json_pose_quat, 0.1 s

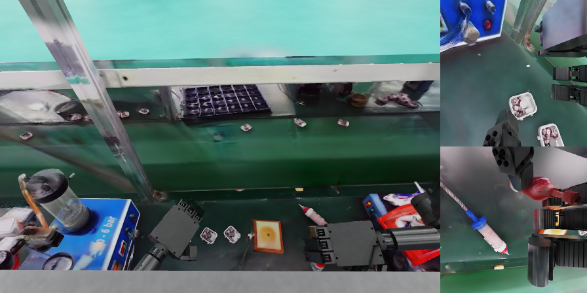R 234 -298 95, 16 -5 -99, -45 -89 -3, 17, tips -59 -74 130, -64 -106 129, -33 -100 106, -6 -90 64. L 307 128 65, 8 22 -97, 99 -9 6, 72, tips -58 71 137, -71 150 129, -49 176 130, -11 105 32. Base. Camera 59 2 755, 66 1 -75, 0 -100 0
{"right": {"position": [0.234, -0.298, 0.095], "rotation": [0.004, 0.969, -0.233, 0.083], "gripper": 0.017, "thumb": [-0.059, -0.074, 0.130], "index": [-0.064, -0.106, 0.129], "middle": [-0.033, -0.100, 0.106], "ring": [-0.006, -0.090, 0.064]}, "left": {"position": [0.307, 0.128, 0.065], "rotation": [0.055, -0.729, -0.674, -0.107], "gripper": 0.072, "thumb": [-0.058, 0.071, 0.137], "index": [-0.071, 0.150, 0.129], "middle": [-0.049, 0.176, 0.130], "ring": [-0.011, 0.105, 0.032]}, "base": [0.000, 0.000, 0.000]}

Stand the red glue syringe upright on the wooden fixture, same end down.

{"right": {"position": [0.234, -0.298, 0.096], "gripper": 0.015, "middle": [-0.033, -0.101, 0.107]}, "left": {"rotation": [0.054, -0.729, -0.674, -0.107], "gripper": 0.074, "thumb": [-0.058, 0.072, 0.136], "index": [-0.071, 0.149, 0.129]}}
